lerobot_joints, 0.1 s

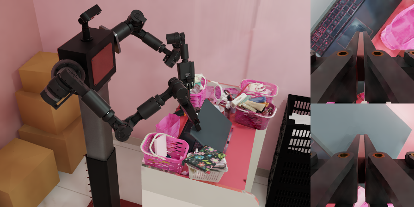R joints -42 82 85 -84 31 96 -3, 591 -37 172, 32 30 -90, 69 -72 1, 0. L joints 31 75 -64 -101 -51 105 -21, 480 153 218, 23 -31 -92, -79 -61 1, 0. Camera 869 -1471 1321, -29 77 -56, 94 35 0
{"right_j1.pos": -41.6, "right_j2.pos": 82.3, "right_j3.pos": 84.8, "right_j4.pos": -84.1, "right_j5.pos": 30.8, "right_j6.pos": 95.9, "right_j7.pos": -3.5, "right_grip.pos": 0, "left_j1.pos": 31.3, "left_j2.pos": 75.0, "left_j3.pos": -63.5, "left_j4.pos": -101.4, "left_j5.pos": -50.9, "left_j6.pos": 105.2, "left_j7.pos": -21.2, "left_grip.pos": 0}

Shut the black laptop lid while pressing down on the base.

{"right_j1.pos": -43.3, "right_j2.pos": 86.2, "right_j3.pos": 81.2, "right_j4.pos": -84.5, "right_j5.pos": 26.1, "right_j6.pos": 96.2, "right_j7.pos": 2.4, "right_grip.pos": 0, "left_j1.pos": 28.7, "left_j2.pos": 75.2, "left_j3.pos": -64.0, "left_j4.pos": -100.6, "left_j5.pos": -53.5, "left_j6.pos": 104.8, "left_j7.pos": -17.1, "left_grip.pos": 0}
